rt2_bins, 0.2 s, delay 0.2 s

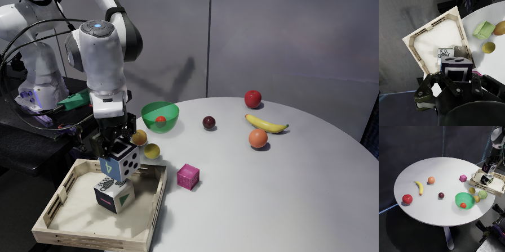R 526 -284 184, -2 -1 -100, 17 99 -1, 68. Camera 954 -795 721, -32 76 -57, 92 39 0

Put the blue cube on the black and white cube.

0 127 128 118 128 128 128 175
